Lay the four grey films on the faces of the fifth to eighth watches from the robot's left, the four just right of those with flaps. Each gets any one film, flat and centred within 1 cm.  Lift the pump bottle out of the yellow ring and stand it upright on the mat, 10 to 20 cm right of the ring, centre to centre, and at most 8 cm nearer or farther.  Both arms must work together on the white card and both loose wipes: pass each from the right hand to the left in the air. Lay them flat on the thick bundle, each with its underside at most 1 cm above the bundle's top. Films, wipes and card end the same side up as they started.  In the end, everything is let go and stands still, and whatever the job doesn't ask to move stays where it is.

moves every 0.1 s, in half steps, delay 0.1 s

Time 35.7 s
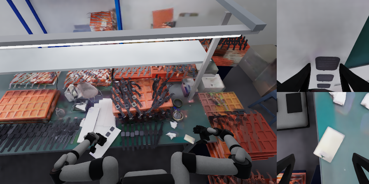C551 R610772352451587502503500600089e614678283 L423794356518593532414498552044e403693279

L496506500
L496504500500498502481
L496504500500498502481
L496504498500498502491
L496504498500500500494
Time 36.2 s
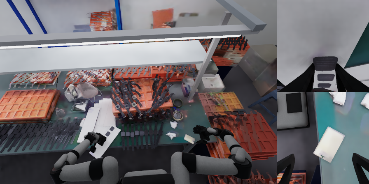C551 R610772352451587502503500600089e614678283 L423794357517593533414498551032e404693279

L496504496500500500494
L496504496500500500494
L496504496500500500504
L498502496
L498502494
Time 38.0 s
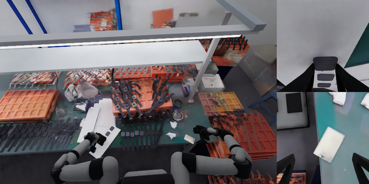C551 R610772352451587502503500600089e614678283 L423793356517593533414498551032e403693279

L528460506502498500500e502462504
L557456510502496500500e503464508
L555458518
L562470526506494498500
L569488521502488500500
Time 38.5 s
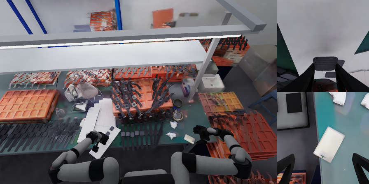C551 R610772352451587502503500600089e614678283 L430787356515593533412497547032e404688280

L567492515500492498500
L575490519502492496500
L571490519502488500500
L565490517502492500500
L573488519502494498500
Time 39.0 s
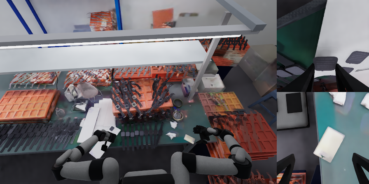C551 R610772352451587502503500600089e614678283 L444787359511593534407498536032e405691283

L573490519502488498500
L569490517502492498500
L573490517502492498500
L575490519502488498500
L569490517502492496500
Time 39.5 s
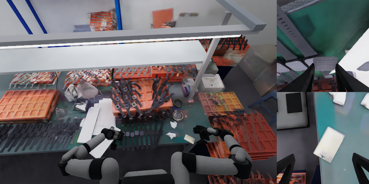C551 R610772352451587502503500600089e614678283 L459787362507594534404497526032e409697289

L569490517502492498500
L573494515500488500500
L569494515502490498500
L571492515502490496500
L571496515500488498500
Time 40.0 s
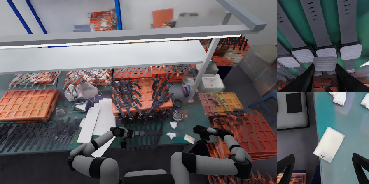C551 R610772352451587502503500600089e614678283 L475786366504593535401498517032e415704295

L564498508500490498500
L574496507500492496500
L573496511500488498500e541544523
L565498511500490498500e537540519
L574496509500490496500
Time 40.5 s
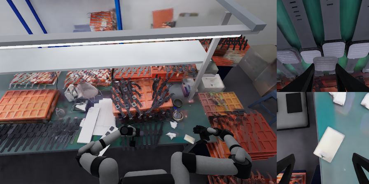C551 R610772352451587502503500600089e614678283 L490787368500594535400498507032e422711301

L571494517500486498500
L563494512500488498500
L562496506
L550502505
L542506503
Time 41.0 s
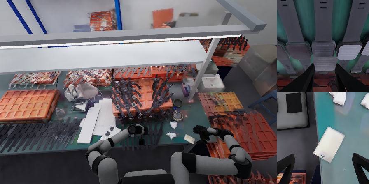C551 R610772352451587502503500600089e614678283 L504787371499594534400499498032e432718305

L540502503
L532498504
L522498502
L516502501
L514504501
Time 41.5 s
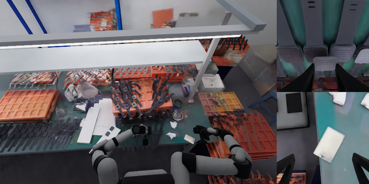C551 R610772352451587502503500600089e614678283 L510789371499594534400500498032e437721307

L514504501
L514502499
L514502501
L514502501
L514500501
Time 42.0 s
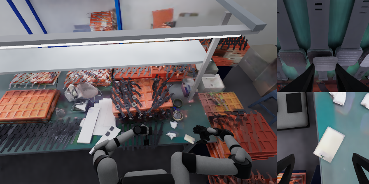C551 R610772352451587502503500600089e614678283 L512791372498594534400499498032e439722308

L512498501
L508496501
L506496500
L506496500
L504496500
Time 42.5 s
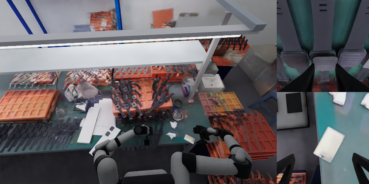C551 R610772352451587502503500600089e614678283 L513791372499594534400499498032e440722308

L504496500
L504498500
hold
hold
hold
hold
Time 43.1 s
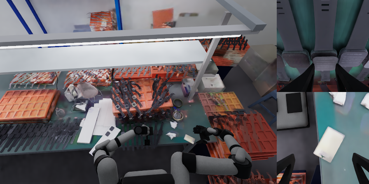C551 R610772352451587502503500600089e614678283 L514791372499594534400499498032e440722308

L502498500500504500500
L504498500498506500500
L504498500
L502496504
L500496504
L500496504
L500498504
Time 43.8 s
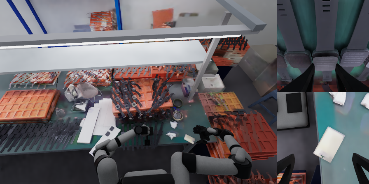C551 R610772352451587502503500600089e614678283 L514791371499594534400499500032e441722308

hold
hold
hold
hold
L500498500500500500514
L500498500500500500512
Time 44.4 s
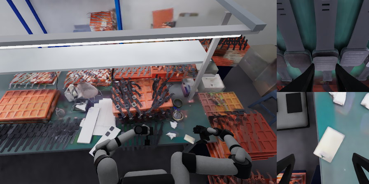C551 R610772352451587502503500600089e614678283 L514791372499594534400499501034e441722309

L500486500500500500508
L500476500
L468476500502504500500
L436486500502508500500
L414498500502508502500
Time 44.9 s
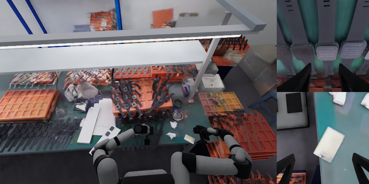C551 R610772352451587502503500600089e614678283 L513787371502594535400501504042e438720308

L414500498502510504500
L422496499502514502500
L424496501502514500500
L418498502502514502505
L418498498502514502505
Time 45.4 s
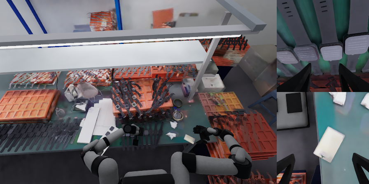C551 R610772352451587502503500600089e614678283 L494787370506594534401501516043e425712303

L422498501504514502500
L422498501504514502500
L422498499502516502500
L422498499502516502500e470484472
L422496501502514502500e472486472
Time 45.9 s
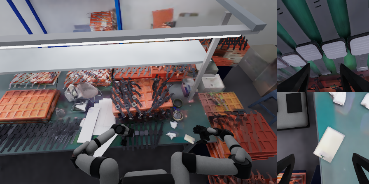C551 R610772352451587502503500600089e614678283 L476787369511593534405500531046e417705298

L426504493502514500500
L427510487500514502500
L425508489500514502506
L424504493500516500506
L418504496500514502500
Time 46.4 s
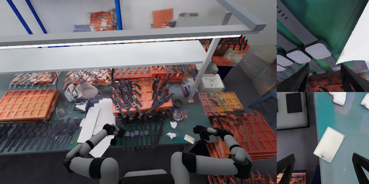C551 R610772352451587502503500600089e614678283 L459786369516593533411500545050e411700292

L418504498502508502500
L426502499502506502500
L432502499502506502500
L452502499
L464506503e502478504
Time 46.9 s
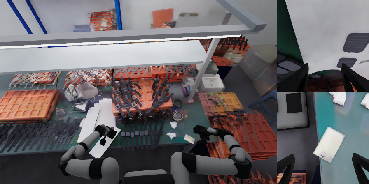C551 R610772352451587502503500600089e614678283 L441788368518593532414499552051e408696288

L470512506e507480511
L467510508
L483504511
L490508505
L488510501e509486513
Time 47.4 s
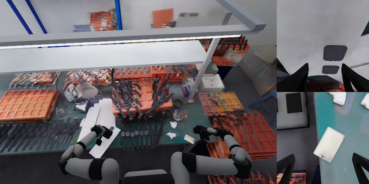C551 R610772352451587502503500600089e614678283 L433790369517593532414498551051e409694290

L492508501e511482515
L492500505
L497494514
L496502506
L492506503e509488513
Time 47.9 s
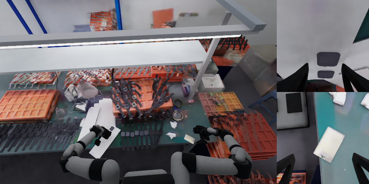C551 R610772352451587502503500600089e614678283 L430791369517593532414498552051e410692291

L496504504e513482515
L500496506
L505492510
L504498504
hold
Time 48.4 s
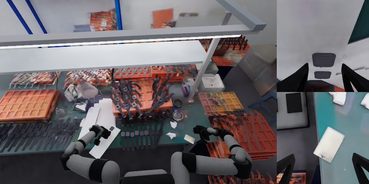C551 R610772352451587502503500600089e614678283 L429792369516593532414497552051e412690293

hold
hold
hold
L502504498500500498492
L502512498500500498492
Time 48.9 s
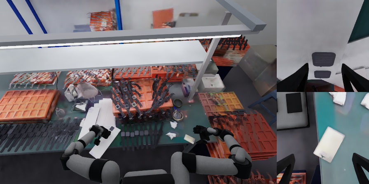C551 R610772352451587502503500600089e614678283 L429791370517593533415497552050e412690294

L504516498500500500495
L504514498e511496515
L504508502e513490515
L502504502
L500502496
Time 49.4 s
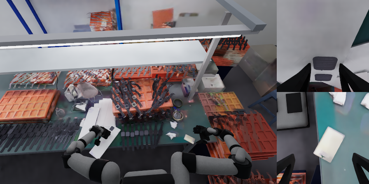C551 R610772352451587502503500600089e614678283 L429793370518593533414498551044e413689295

L500502494500500500482
L498504494498500500482
L498504494498500502491e504494504
L498504496500500502494
L498504496500500502494
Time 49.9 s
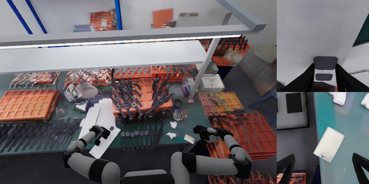C551 R610772352451587502503500600089e614678283 L430793369518593533414499552032e413688295

L498502498500500502494
L498502498500500500504
hold
hold
hold
L500500500
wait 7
L498496500
L500490500
L500480500
L502472500
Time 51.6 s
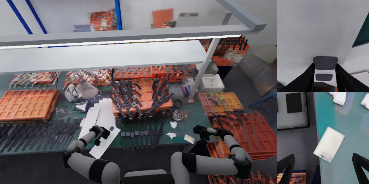C551 R610772352451587502503500600089e614678283 L430793369518593533415499552032e413687295

L528460506502496500500
L554454508502494500500e504462502
L554462508e506470504
L559474514502494500500
L567484515502488500500
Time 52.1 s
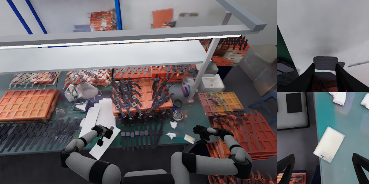C551 R610772352451587502503500600089e614678283 L437787367516593532412499548032e414682295

L571488511502492498500
L571488513502492498500
L571488513502488500500
L565490513500490498500
L573490511500492496500
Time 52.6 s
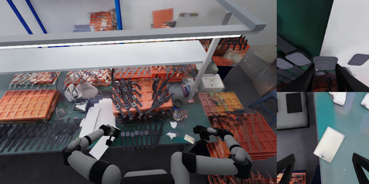C551 R610772352451587502503500600089e614678283 L452787368512593534408498538032e415683298

L573490511502488500500
L570494505500490498500
L578494505500492496500
L574494509500488498500
L570492509502490498500e511528515
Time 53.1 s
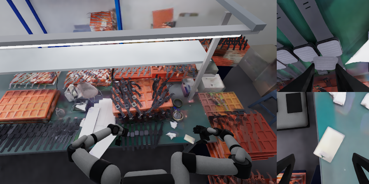C551 R610772352451587502503500600089e614678283 L467787369508594534404498528032e419687302

L578490509502492496500e515532515
L576496503500488498500
L568496503500490498500
L576490505500492496500
L577490511500488496500
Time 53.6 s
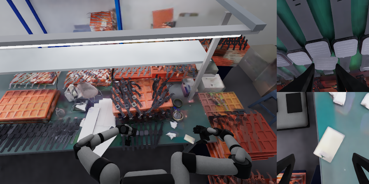C551 R610772352451587502503500600089e614678283 L483787370504594534402498519032e424693306

L572492509502490496500
L570494507502490498500
L572494507500486498500
L566492509500488498500
L574490507500490496500
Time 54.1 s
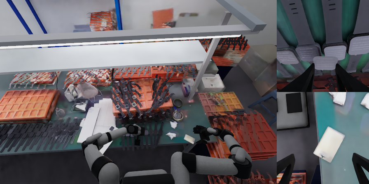C551 R610772352451587502503500600089e614678283 L499787370501594534400498509032e431700311

L572494509500486498500e541542515
L566494507500488498500e537540511
L562500500
L550502505
L541500511
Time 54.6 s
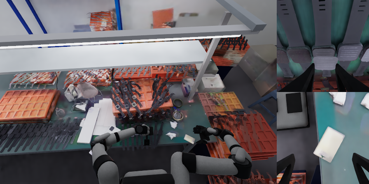C551 R610772352451587502503500600089e614678283 L514788370499594533400498502032e440707315

L539496511
L531496510
L522494508
L515496509
L513498509
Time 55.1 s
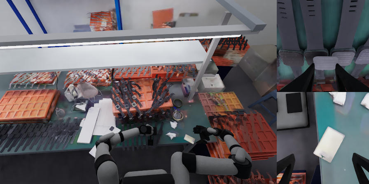C551 R610772352451587502503500600089e614678283 L521790371499594533400499502032e446710316

L511500509
L514500507
L514498507
L514498507
L512498507
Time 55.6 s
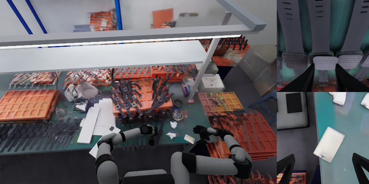C551 R610772352451587502503500600089e614678283 L523791371499594533400498501032e448711317

L508496507
L506494506
L506494506
L504494506
L504494506
L502496504
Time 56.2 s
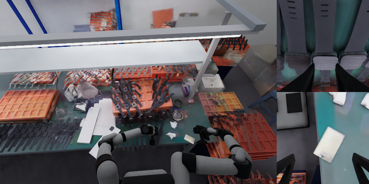C551 R610772352451587502503500600089e614678283 L524791372499594534400499501032e449712317

hold
hold
hold
L502498500500500498514
L502496500500500498512
L500488500500500500508
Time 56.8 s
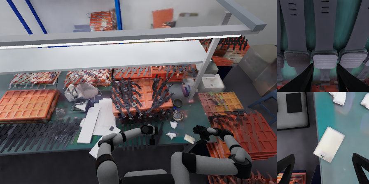C551 R610772352451587502503500600089e614678283 L524791372499594534400499501039e449711317

L500476500
L470478500500506500500
L434484503502508502500
L410494504500508502500
L438498500
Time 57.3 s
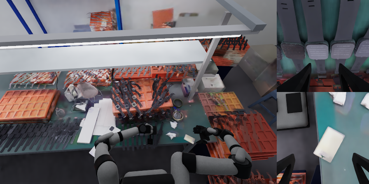C551 R610772352451587502503500600089e614678283 L519787372502594535400500505042e443708316

L446498498500510502500
L444496496500516500500
L424496503502516502500
L436504504502510504500
L440504496500510504505
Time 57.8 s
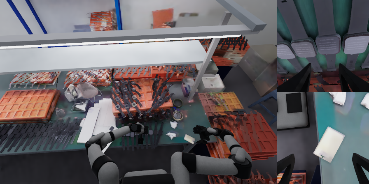C551 R610772352451587502503500600089e614678283 L503786373505593535401500513042e433702312

L442500494500516500505e465486480
L424500499500518502500e460482475
L438502502500508502500
L444504496498508502500
L438500498500514500500
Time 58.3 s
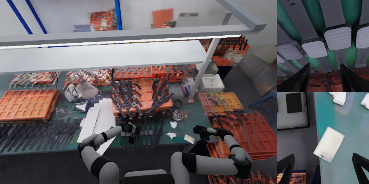C551 R610772352451587502503500600089e614678283 L490787373508593535403500524046e426698308

L420498500500516502500
L436500502500510504500
L444500500500510504500
L440498498500514502500
L420498498500516502504
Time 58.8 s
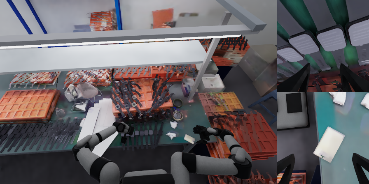C551 R610772352451587502503500600089e614678283 L477786374513593535407500536046e421694304

L434502497500508504500
L438506494498508504505
L436504494498514502500
L422500499500516502500
L434500499500508504500e483496483
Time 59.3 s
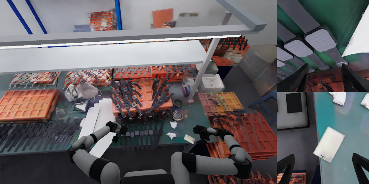C551 R610772352451587502503500600089e614678283 L462786374518593533412500547051e417691301

L442502500e487498485
L442502498498506500500
L434504499
L440504500498502502500
L461510507
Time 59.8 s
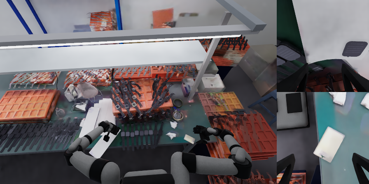C551 R610772352451587502503500600089e614678283 L447786375518593533414498551051e415690299

L475514516
L483516517
L491514511e517498517
L491512509e517492517
L493506508
